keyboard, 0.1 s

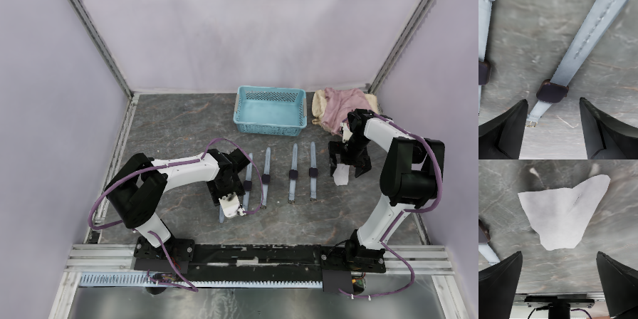R 373 827 414, -1 100 -2, 99 0 -11, 86. L -81 835 367, 2 100 3, -93 3 -37, 61. Camera 869, -3 87 50, 100 3 0

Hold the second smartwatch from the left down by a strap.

L> d2 r3 s2 i1 q4 l1
